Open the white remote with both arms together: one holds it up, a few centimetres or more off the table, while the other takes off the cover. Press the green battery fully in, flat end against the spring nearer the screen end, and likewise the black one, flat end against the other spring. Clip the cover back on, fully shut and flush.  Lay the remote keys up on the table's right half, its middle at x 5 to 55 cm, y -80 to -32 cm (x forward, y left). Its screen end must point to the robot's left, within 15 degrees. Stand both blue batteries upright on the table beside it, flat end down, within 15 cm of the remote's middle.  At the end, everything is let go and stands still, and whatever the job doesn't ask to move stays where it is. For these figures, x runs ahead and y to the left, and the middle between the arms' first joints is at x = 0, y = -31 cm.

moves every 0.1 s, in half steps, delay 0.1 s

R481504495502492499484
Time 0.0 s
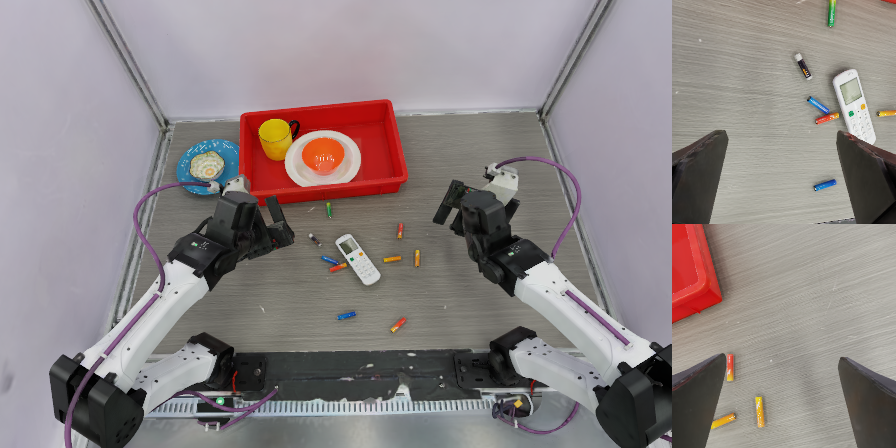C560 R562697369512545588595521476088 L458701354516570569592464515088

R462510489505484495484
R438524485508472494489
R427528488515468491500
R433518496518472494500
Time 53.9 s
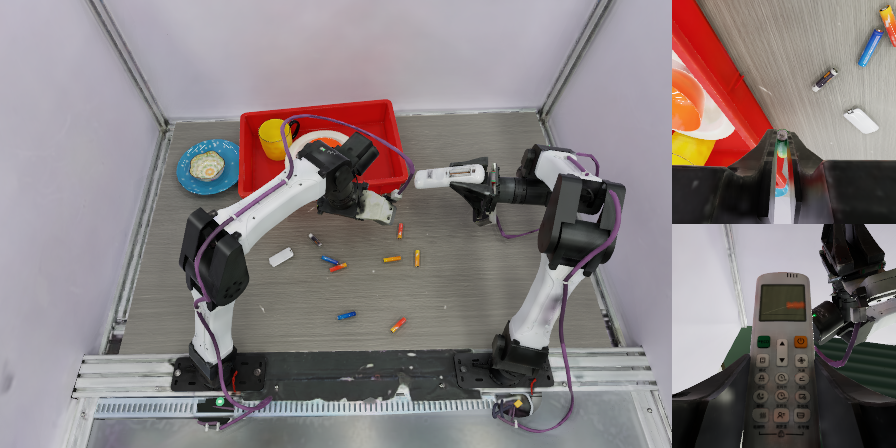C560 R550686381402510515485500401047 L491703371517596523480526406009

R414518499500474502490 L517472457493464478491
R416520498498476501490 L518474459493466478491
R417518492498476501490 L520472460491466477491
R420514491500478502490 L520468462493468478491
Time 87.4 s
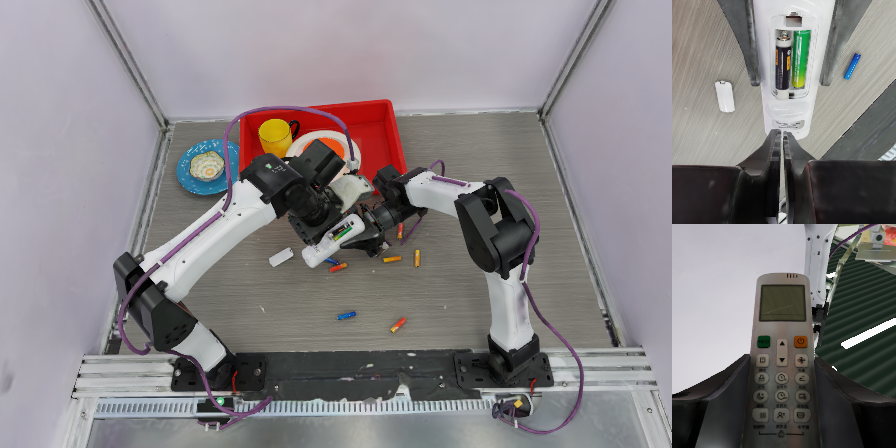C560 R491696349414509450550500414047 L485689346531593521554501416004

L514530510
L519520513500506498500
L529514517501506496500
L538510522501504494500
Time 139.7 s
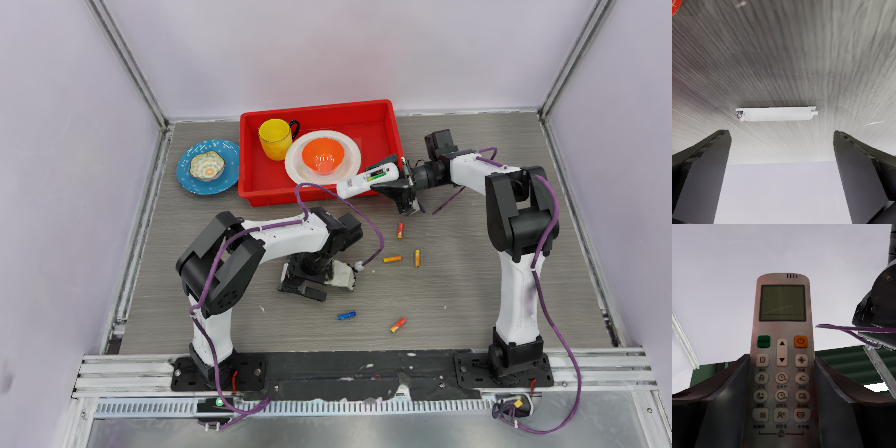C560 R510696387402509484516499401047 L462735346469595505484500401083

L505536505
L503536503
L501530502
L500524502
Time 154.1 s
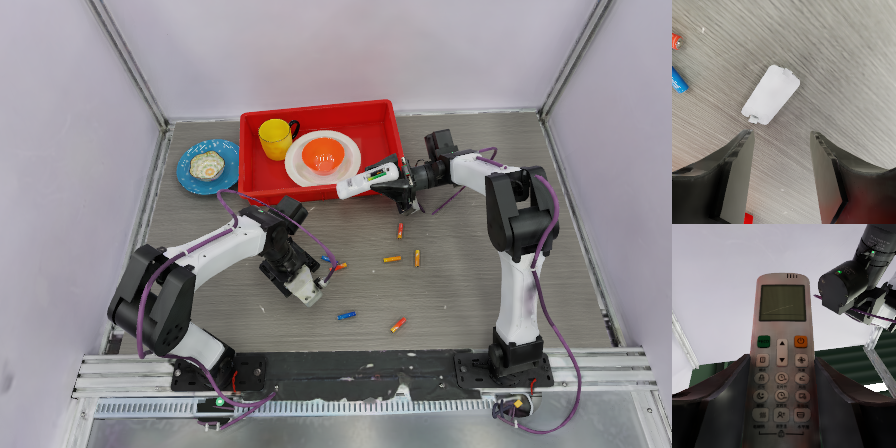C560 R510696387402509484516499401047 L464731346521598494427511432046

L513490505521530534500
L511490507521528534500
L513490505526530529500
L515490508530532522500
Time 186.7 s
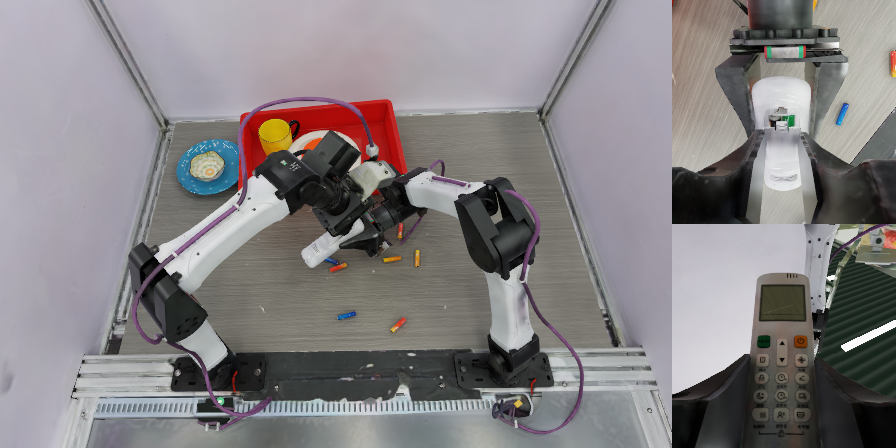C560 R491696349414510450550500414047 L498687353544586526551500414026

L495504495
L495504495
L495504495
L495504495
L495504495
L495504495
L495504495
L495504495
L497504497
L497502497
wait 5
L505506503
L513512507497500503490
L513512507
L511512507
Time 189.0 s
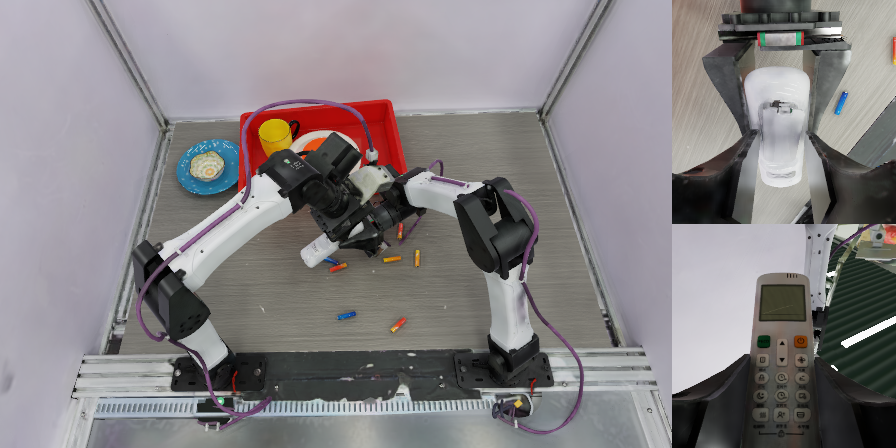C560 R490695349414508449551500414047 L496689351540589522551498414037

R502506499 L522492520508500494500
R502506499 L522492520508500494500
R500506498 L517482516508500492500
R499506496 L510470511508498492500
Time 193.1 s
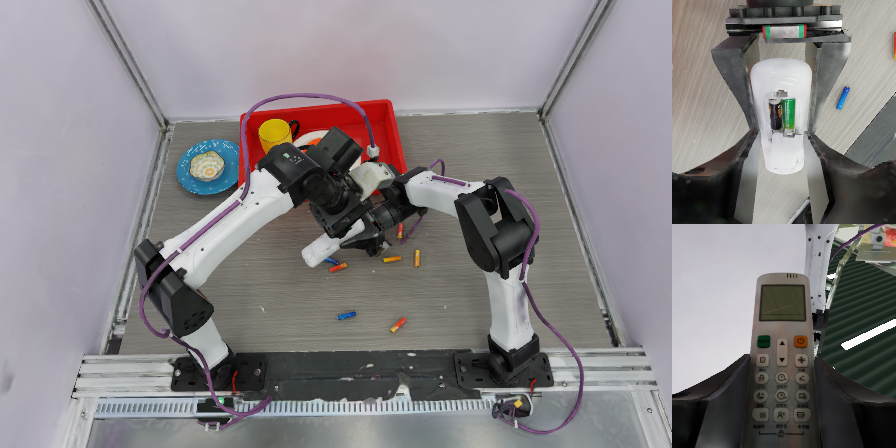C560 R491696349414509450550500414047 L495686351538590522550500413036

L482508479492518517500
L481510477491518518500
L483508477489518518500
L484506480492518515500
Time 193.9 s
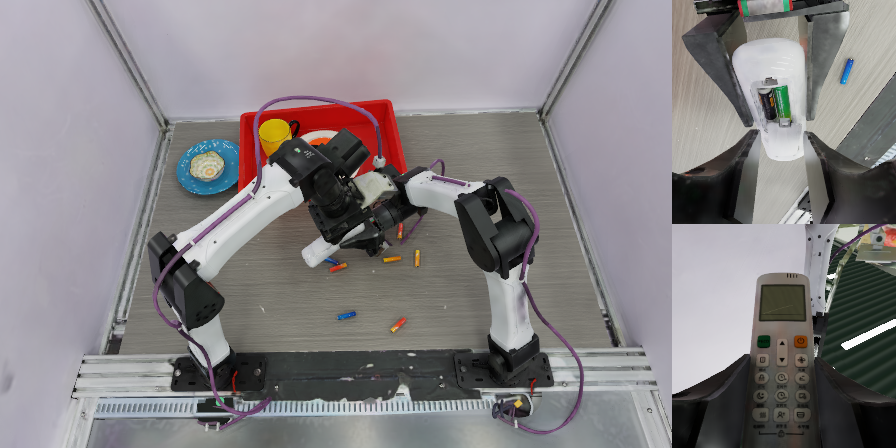C560 R491696349414509450550500414047 L493689349530595513543499410036

L496496493499508504500
L496496493500506502500
L497496495
L499500498
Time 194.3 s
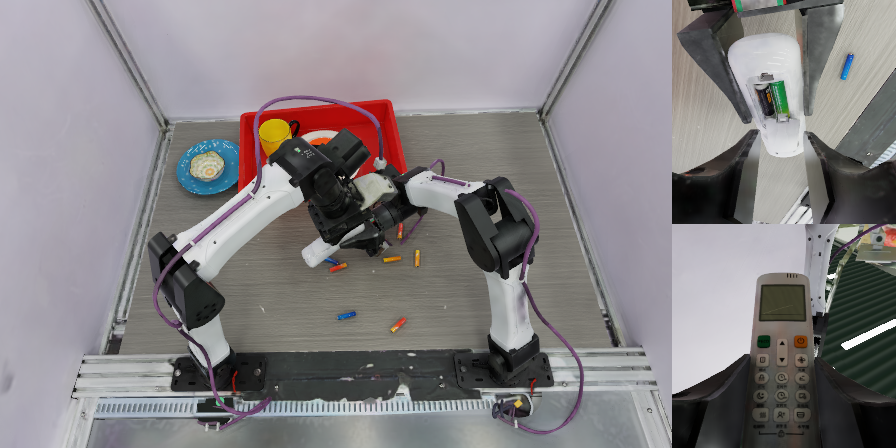C560 R491696349414509450550500414047 L492688348529595512540500408036

L499500498
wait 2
L502504500
L502510500
L504516501
L506520501502500500500
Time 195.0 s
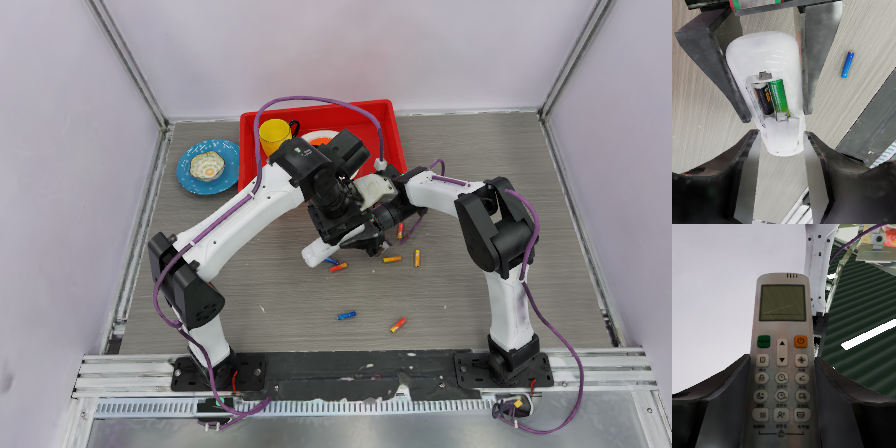C560 R491696349414509450550500414047 L492689348529595512540500408036

L507522504
L511520507
L508516508
L506510508
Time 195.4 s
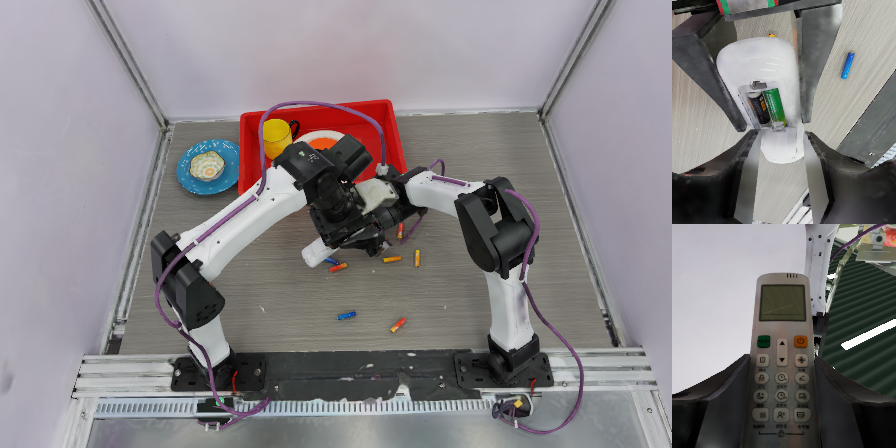C560 R491696349414509450550500414047 L492691347528595511539500408036

L505508505
L503506505
L501506502
L501506502
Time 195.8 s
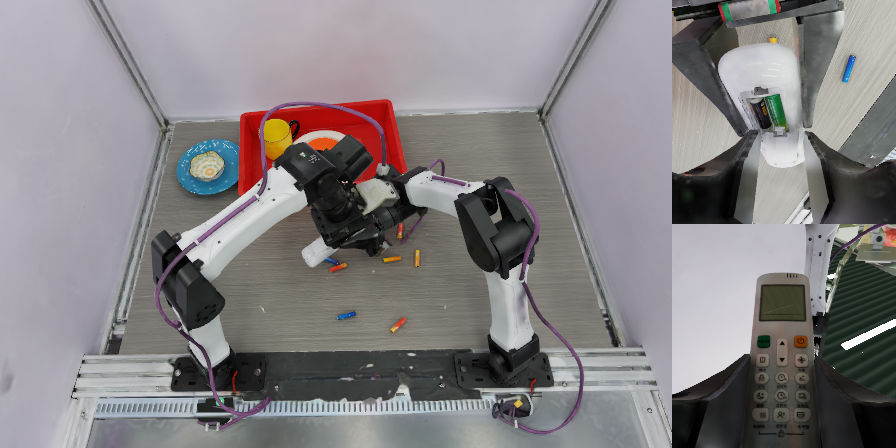C560 R491696349414509450550500414047 L493692348528595512539500408036

L501504502
L501504502
hold
hold
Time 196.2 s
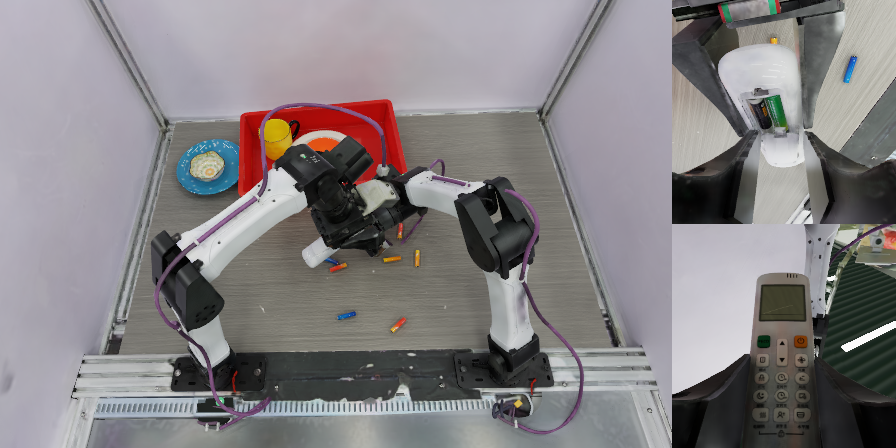C560 R491696349414510450550500414047 L493692348528595512539500408035

hold
hold
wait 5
L500500502500500500495
L499500504
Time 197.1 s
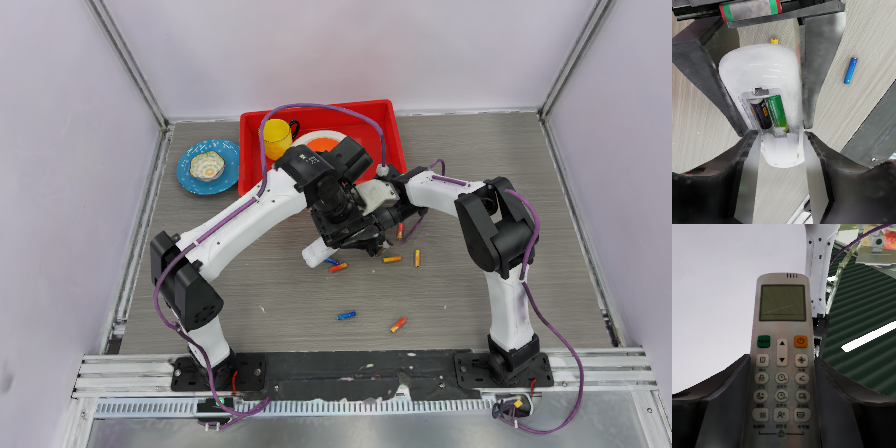C560 R491696350414510450550500414047 L493692348528595513539501408035

L500500502500502500493
hold
hold
hold
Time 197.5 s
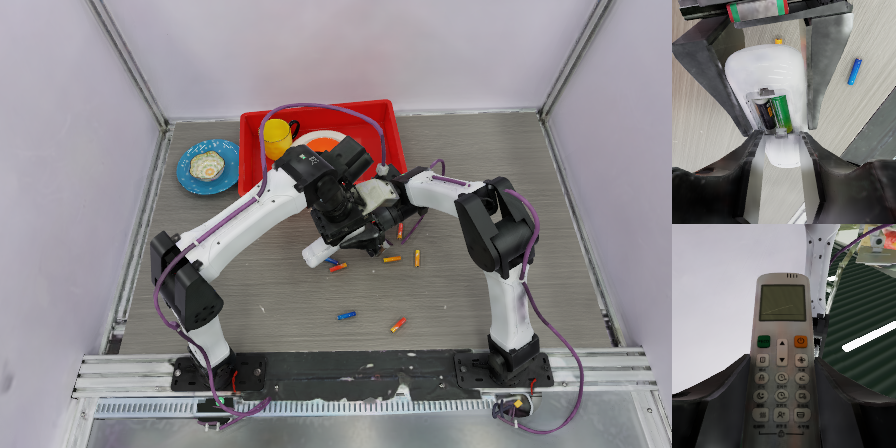C560 R491696350414510450550499414047 L493692349528595514540502408028

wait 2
L503500497496502499493
L503500497496502499493
L503500497496502499494
L503500497498502500504
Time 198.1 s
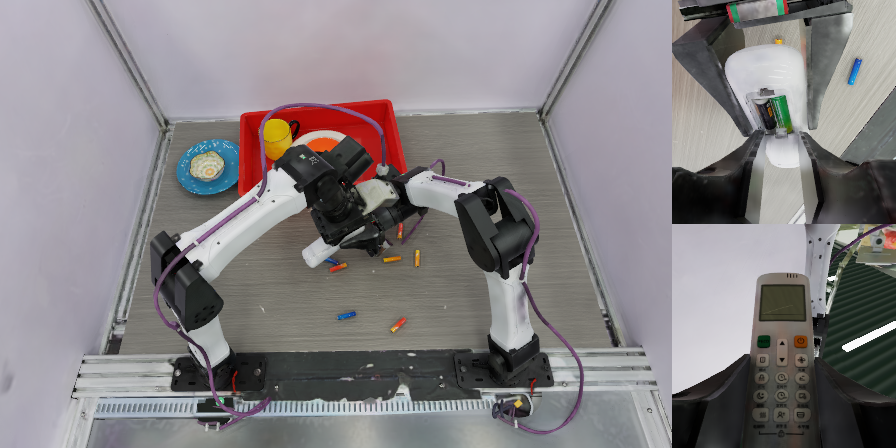C560 R491696350414510450550499414047 L493692349528595514539502408027

L503500497
L503500497
hold
hold
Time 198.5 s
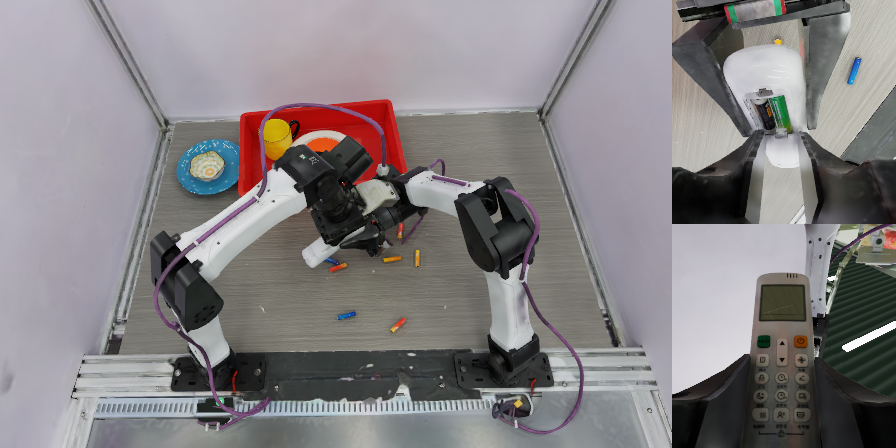C560 R491696350414510450550499414047 L493692349528595514539502408027

hold
hold
hold
L500500500500498500490
hold
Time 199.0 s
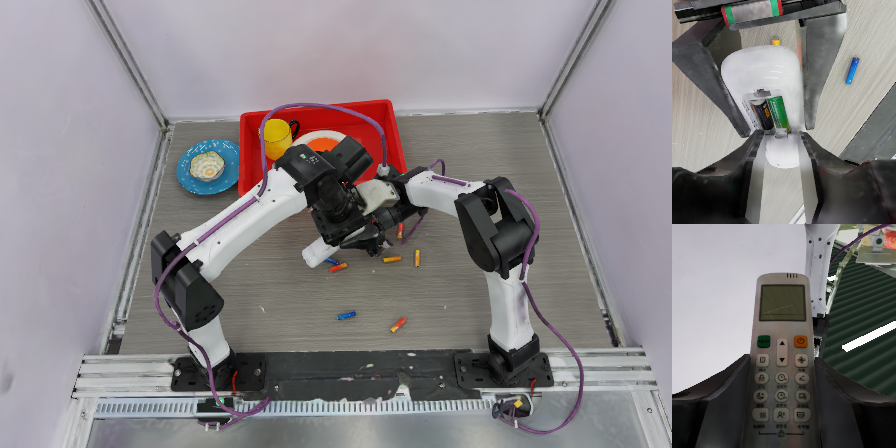C560 R491696350414510450550499414047 L493692348528595513538501408027

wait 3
L496492499
L493484496
L491476496
L489468493
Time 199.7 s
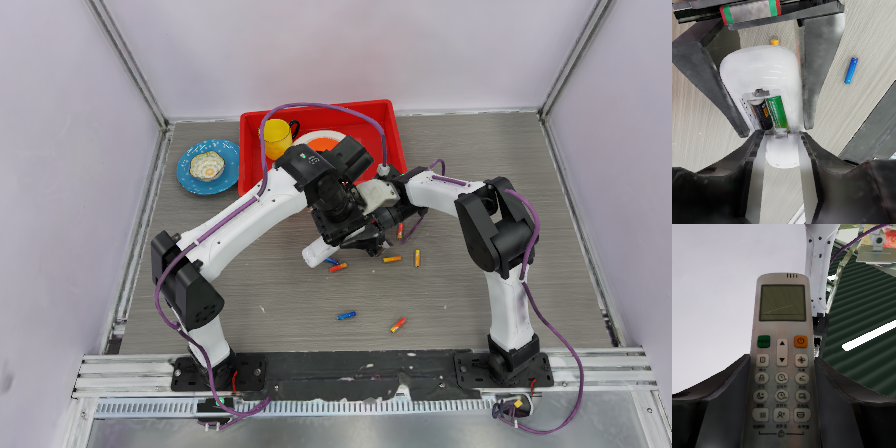C560 R491696350414510450550499414047 L493692348529595513538501408027

L498462500504494493490
R500506498 L507460506510488486490
R500510498 L515460514513484481490
R499512498501500494490 L522452520518480476490
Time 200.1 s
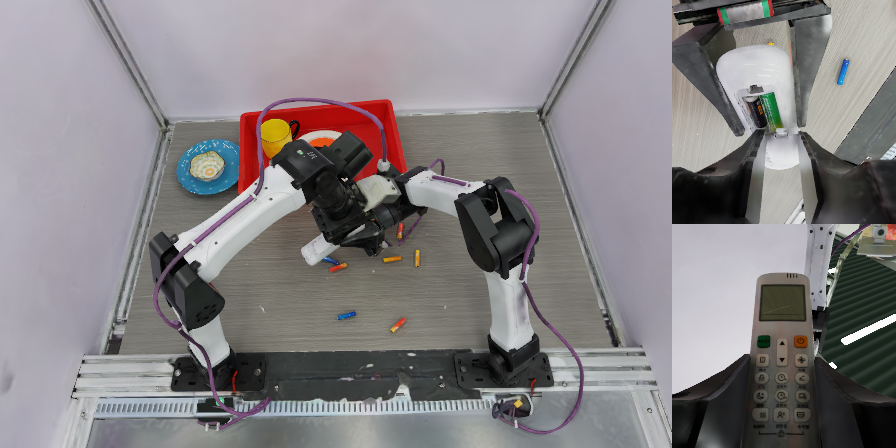C560 R491694350414507450550500414047 L494689348531594512539499408027

R500512498501500494490 L531444526522478470490
R500512498501500494490 L536436529525476465490
R500512498502500492490 L524446529521482472490
R500512498502500492490 L512458526517486480490
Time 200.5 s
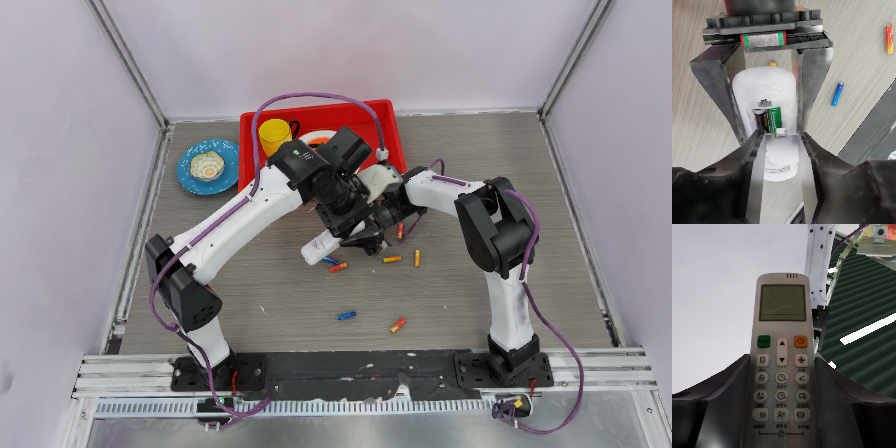C560 R491694350414506450550500414047 L498686350539590519547498412027

R500514498502500492490 L505468522515492487490
R499514498502500492490 L502474517513494491490
R499514498504500493490 L499476514512496493490
R499512498503500495490 L499476512512496493490
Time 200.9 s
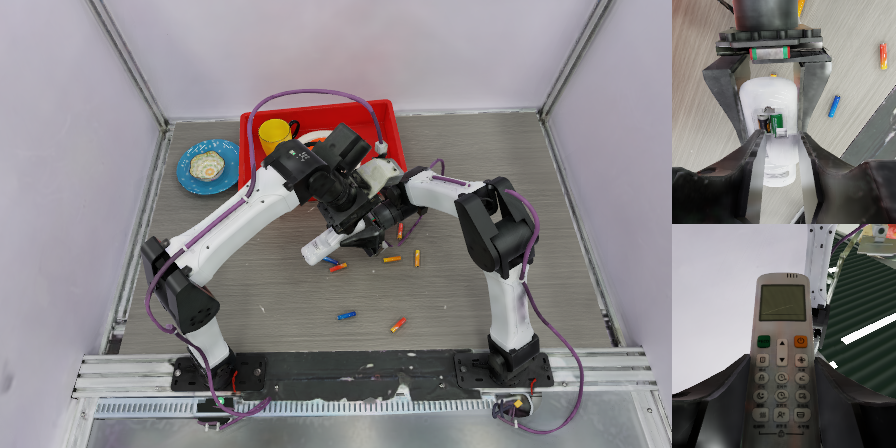C560 R491694350414506450550500414047 L500684351542588522549498413027

R499512498503500495490 L497476512512496495490
R499512498503500495490 L495478511512496495490
R500510498 L494478509509496496490
R500508500 L492482506509496496490
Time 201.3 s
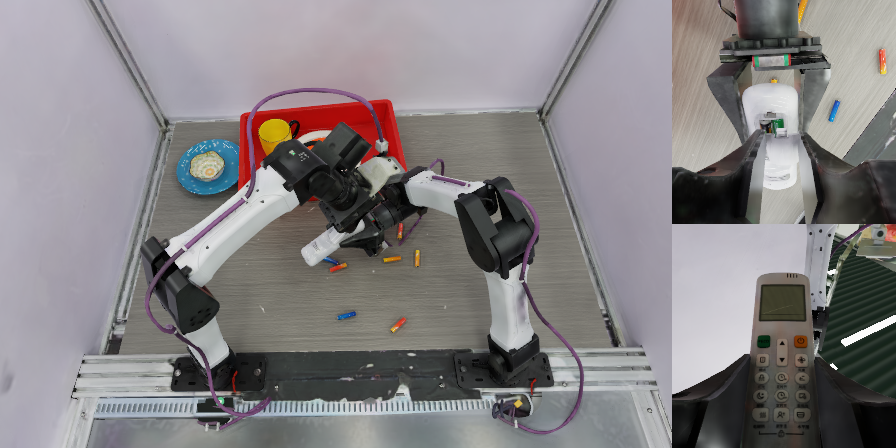C560 R491695349414508450550500414047 L501683352544587523549498413027

R500506500 L490488506506496499490
L493498504
L495506503
L497510503
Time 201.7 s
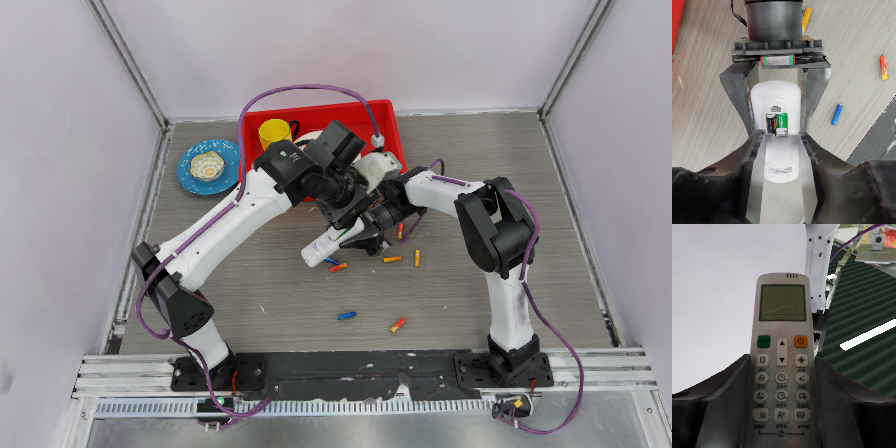C560 R491696349414510450550500414047 L500680352546585527550501413027

L498510501
L500510500
L500508500
L502506499
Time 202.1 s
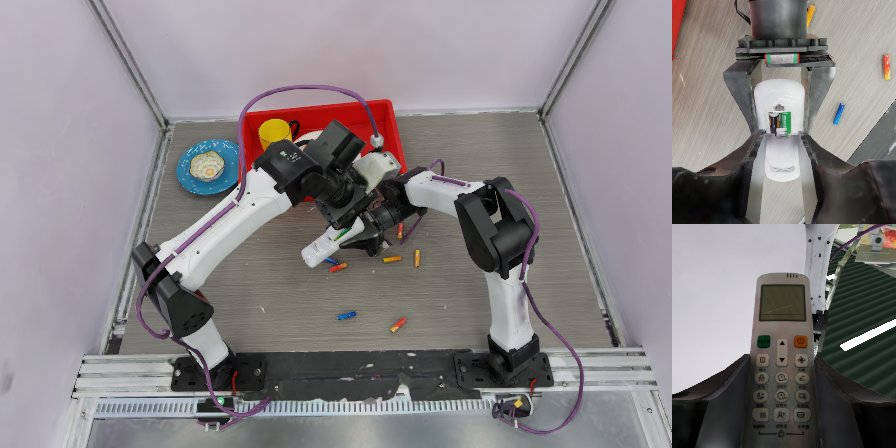C560 R491696349414510450550500414047 L500680353545585528551501414027

L502506499
L502504500
L502504499
L502504500
L502504499
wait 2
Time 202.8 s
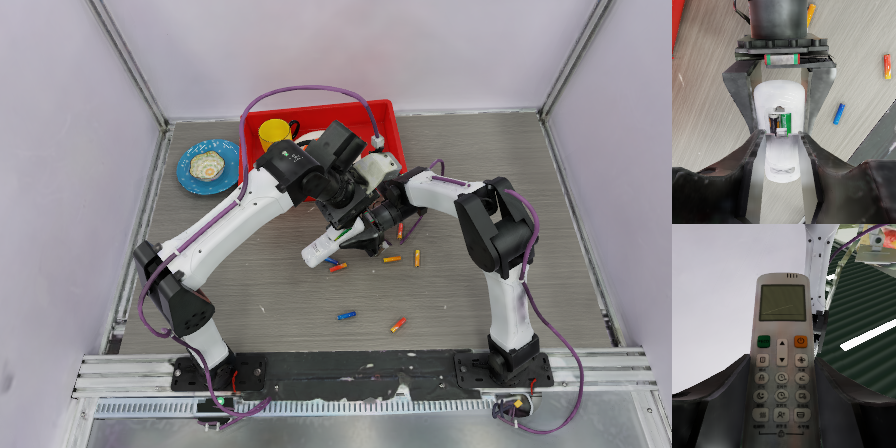C560 R491696349414510450550500414047 L500681353544585527551501414027

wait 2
L501506502496498507490
L504512507495496513490
L504512509494494515490
L501512506498496510490
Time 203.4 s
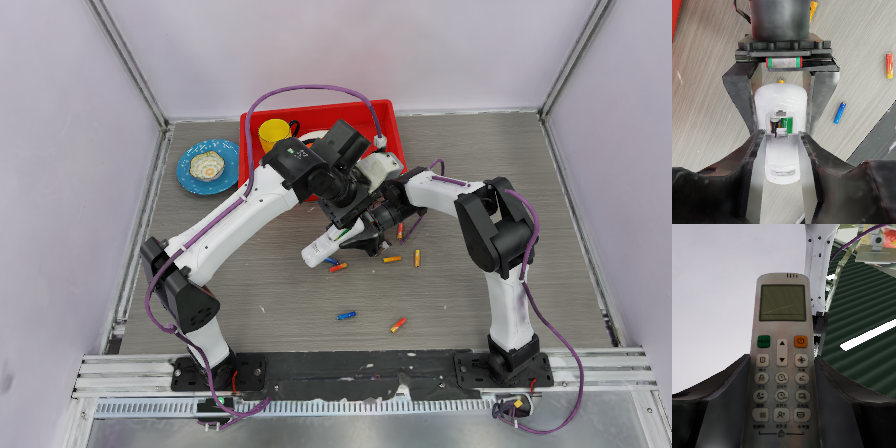C560 R491696349414510450550500414047 L500683354541587526552501414027

L498508500499498506490
L499502498
L500504498
L502508499
L504510499
L504512499
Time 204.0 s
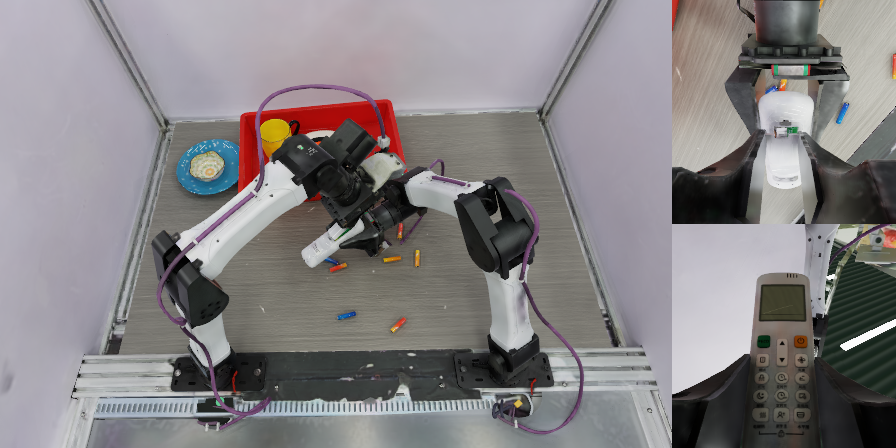C560 R491696349414510450550500414047 L501685355538589525553501415026

L504508499
L506506499
L506504499
L506504499
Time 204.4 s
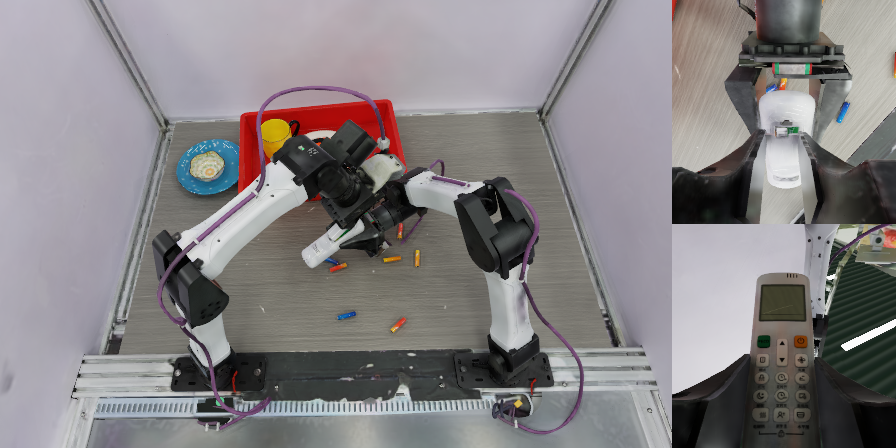C560 R491696349414510450550500414047 L500686355537589525553501415026

L506504499
L506504499
R500496500 L506502499
R502494500 L506500501
R502492500 L506498501
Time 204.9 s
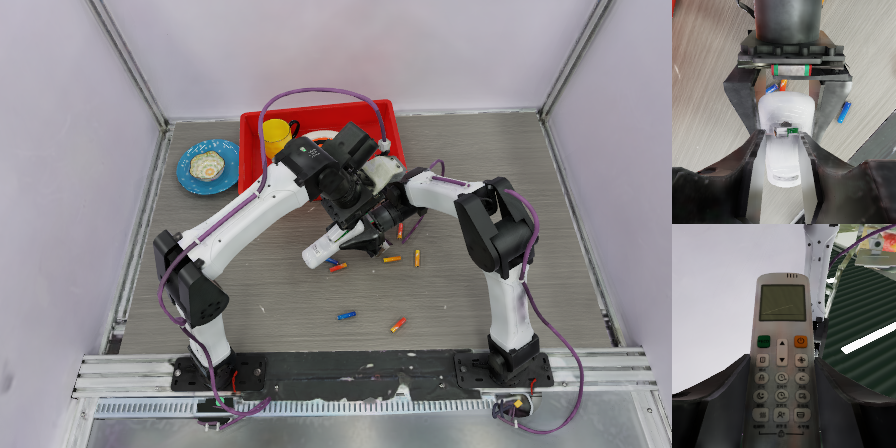C560 R491697349414511450550500414047 L501686355537590525553502415026

R502492500 L504498501
R500492500 L504498501
R500492500
R500492500
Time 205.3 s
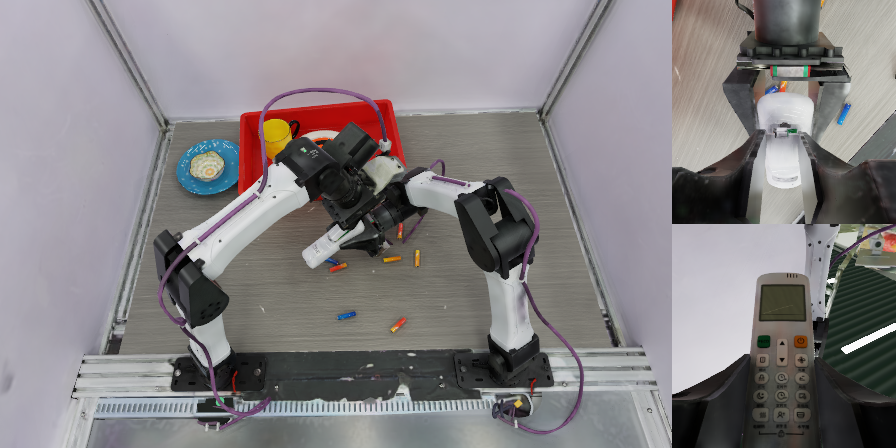C560 R491697349414511450550500414047 L501686355537589525553502415026

R500492500
R500492500 L500496498503500497490
R500492500 L500494498504500493490
R500492500 L500492498504500491490
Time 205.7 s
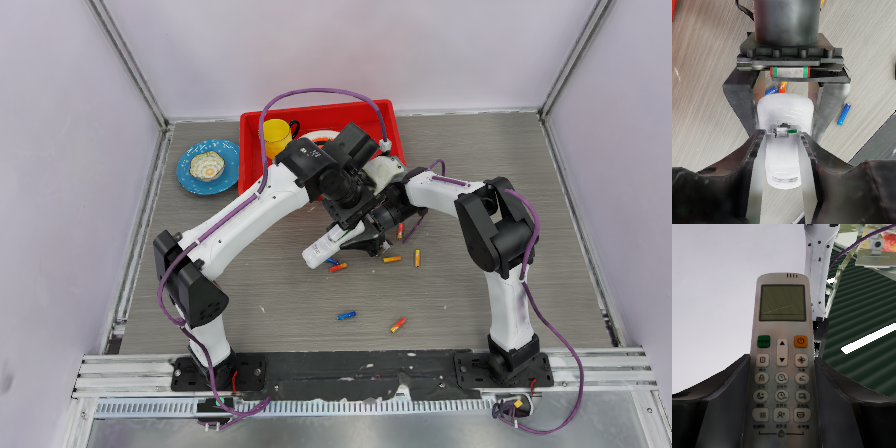C560 R491697349414511450550500414047 L501686355538589526553502415026

R500492502 L500492498504500491490
R500492502 L500494498504500493490
R500492502 L500494498
R498492501 L502496500
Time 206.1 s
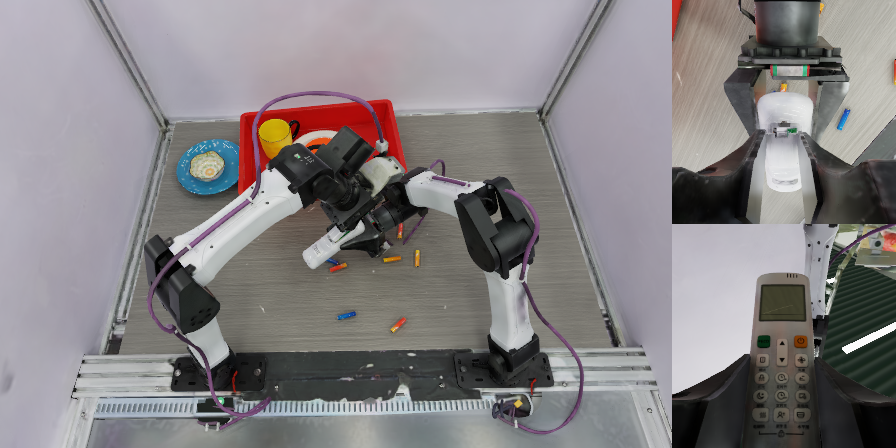C560 R491697349414511450550499414047 L501686355541587528553503415026

R498492501 L500496500
R500494502
R500494502
R500494502
R500494502
R500494502
R500494502
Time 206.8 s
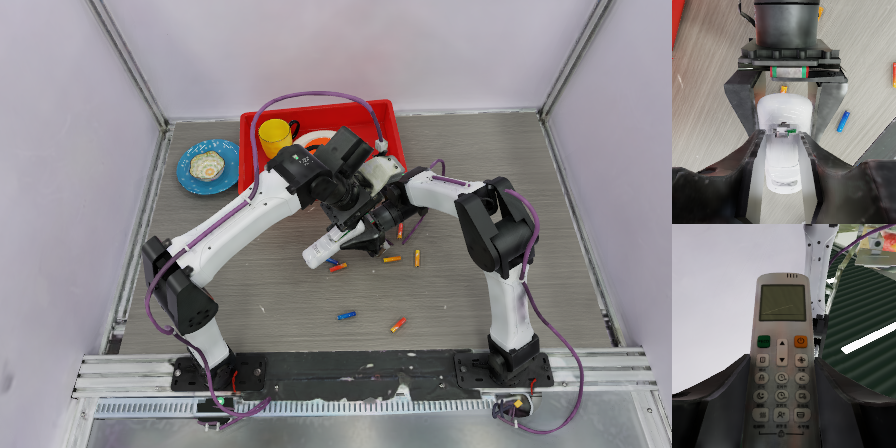C560 R491697349414511450550499414047 L501686355542586529553503415026

R500494502
R500494500
R500494500
R500494500
R500494500
R500494500
R500494500
R500494500
R500494498
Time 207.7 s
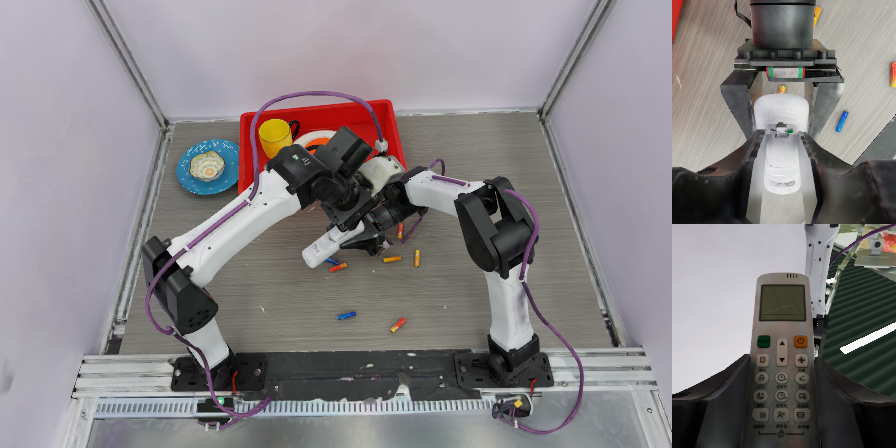C560 R491697350414511450550500414047 L501685354542586528553502415026

R500494498
R500494498
R500494498
R500494498
R500496498
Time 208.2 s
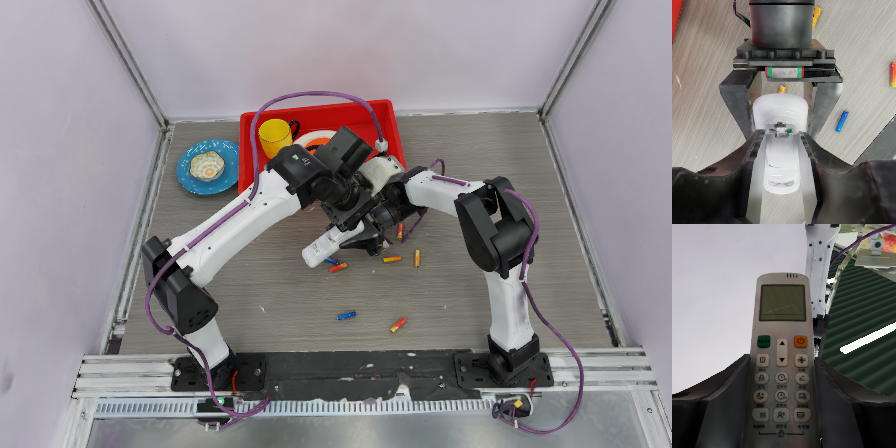C560 R491697350414511450550500414047 L501685354542586528553502415026

R500496498
R501496496
R501496496 L498500500
R503496497 L496500499
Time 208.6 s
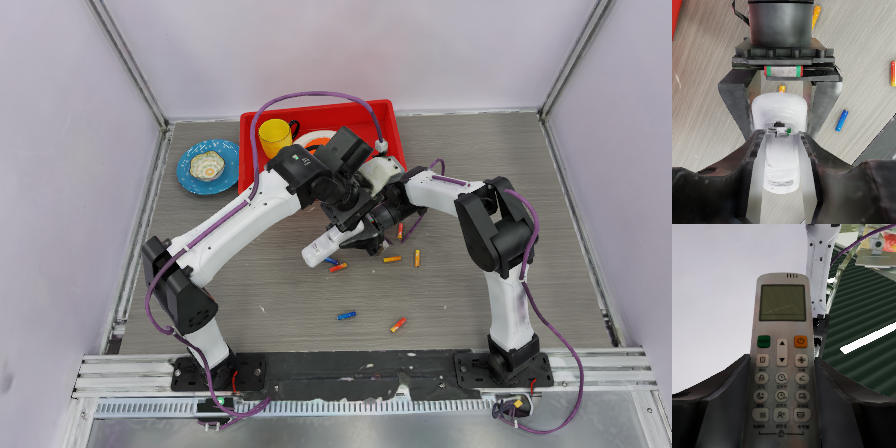C560 R491697350414511450550500414047 L501686354542586528553502415026

R503496497 L496500499
R503496497 L494500499
R503496497 L494500499500500498490
R503496497 L494500499
R503496497 L494502499
L496504499
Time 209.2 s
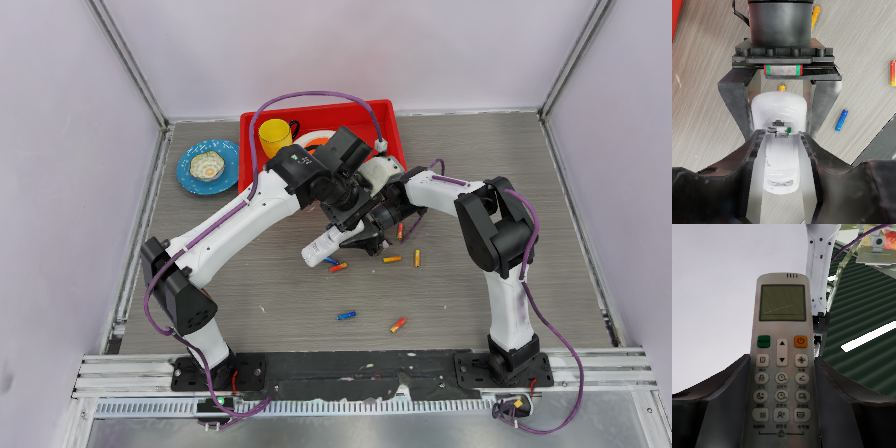C560 R491696350414510450550500414047 L501685354542586528553502415026

L498504501
L499502504
L501502504
L501500504
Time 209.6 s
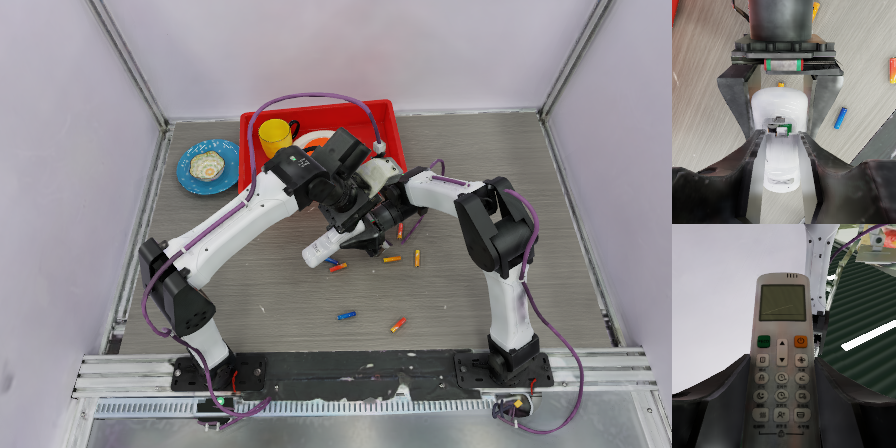C560 R491696349414510450550499414047 L500686353542586528553501415026

hold
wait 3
L501502504
L501502504
L501502504
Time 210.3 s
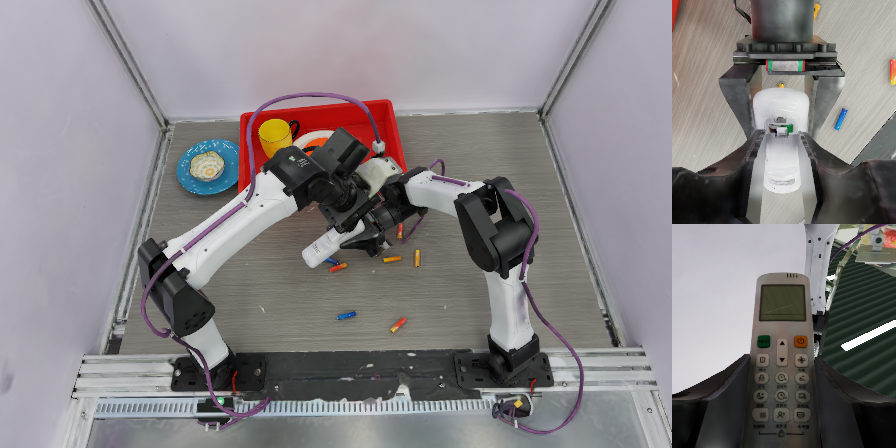C560 R491696349414510450550499414047 L500685354543586528553501415026

L500504502
L500504502
L500504502
L500504502
L500504500
L500506500
L498506500
L498506500
L498504500
L500504498
L499504498
L499504496
L497504495
L497504495
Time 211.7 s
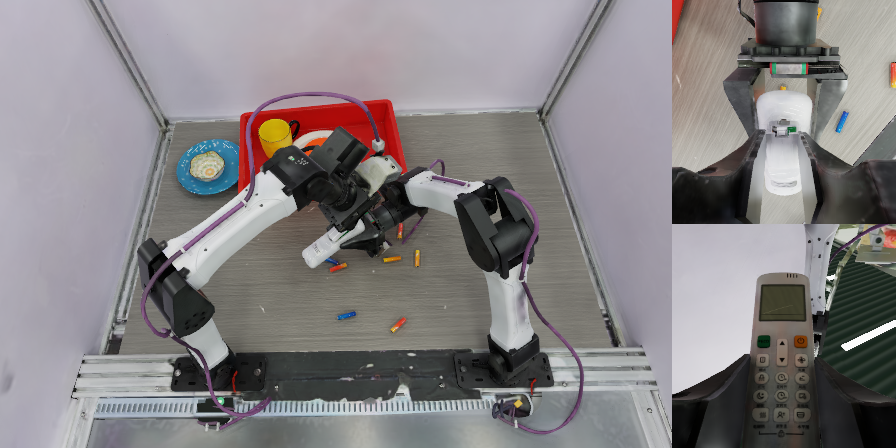C560 R491696349414510450550499414047 L501685354543585529553501415026

L497506495
L495506495
L495506495
L495506495
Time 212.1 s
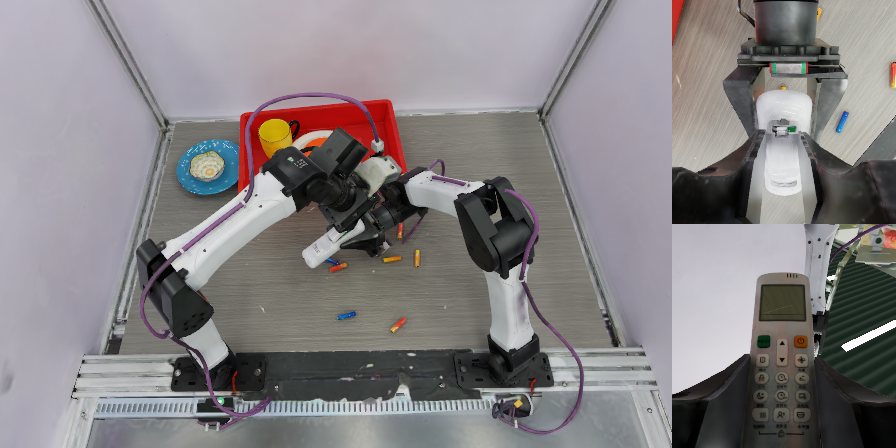C560 R491696349414510450550499414047 L500686354544585529553502415026

L495506495
L495506495
L495506495
L497502497
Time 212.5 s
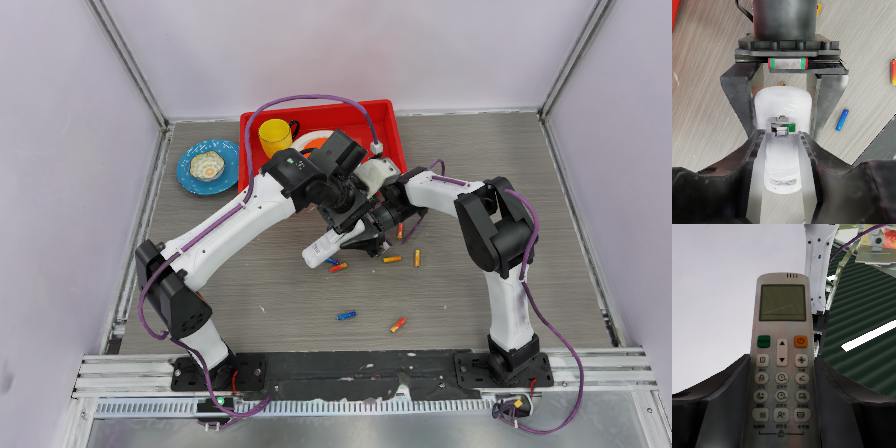C560 R491696349414510450550499414047 L500687354543586528553501415026

L497498497
L497498497
L497496497
L497496497
L497498497
L497498497
L497496497
L497498497
L497498497
L497498497
L497498497
L499498498
L497498497
L497498497
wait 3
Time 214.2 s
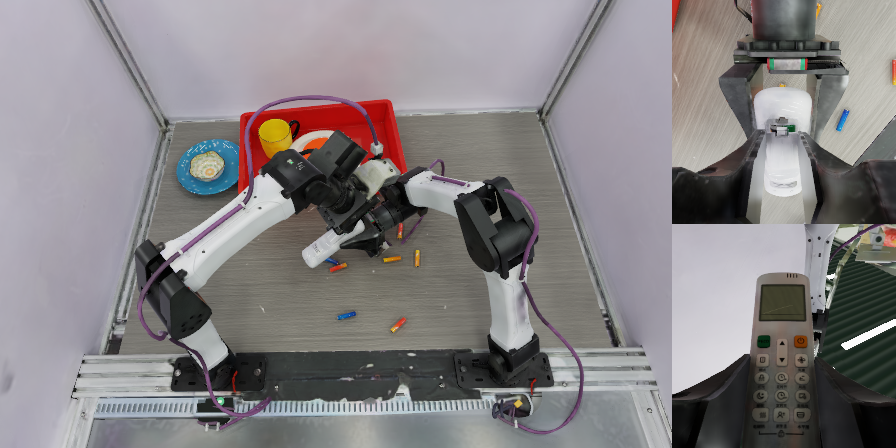C560 R491696349414509450550499414047 L500687354543585529553502415026

hold
L500504500499500504490
L500506500497500505490
L502508500496500507490
L502508499494500509490
L504510501493500513490
L504514501492500515490
R500506500 L503516503492500515490
